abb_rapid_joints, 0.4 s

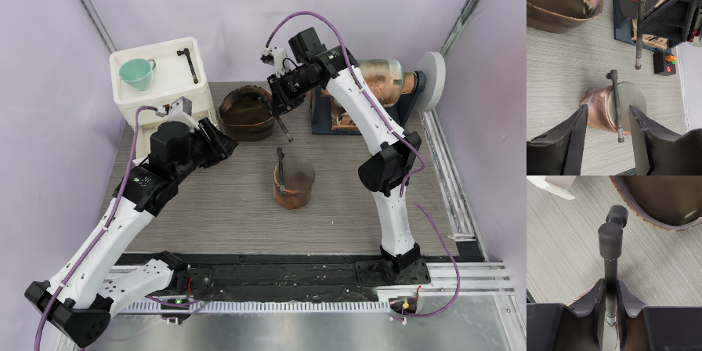R joints 29 126 141 -69 -26 -8, 405 -2 245, 25 64 -73, 75 -60 -27, 11. L joints -32 55 61 -29 -6 -43, 267 128 295, 83 -41 -39, -11 -79 60, 37. Camera -175 30 909, 49 2 -87, -4 -100 -4
T_ROB_R: MoveAbsJ [28.8,125.5,140.7,-69.2,-26.3,-8.1], vmax, fine, tool0;
T_ROB_R: g_MoveTo 10.9;
T_ROB_L: MoveAbsJ [-32.1,54.8,60.7,-29.2,-5.9,-43.0], vmax, fine, tool0;
T_ROB_L: g_MoveTo 37.0;

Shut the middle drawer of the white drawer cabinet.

T_ROB_R: MoveAbsJ [31.7,123.9,141.7,-69.9,-12.9,-19.5], vmax, fine, tool0;
T_ROB_R: g_MoveTo 0.0;
T_ROB_L: MoveAbsJ [-28.5,57.2,57.8,-33.0,-16.5,-33.9], vmax, fine, tool0;
T_ROB_L: g_MoveTo 37.7;
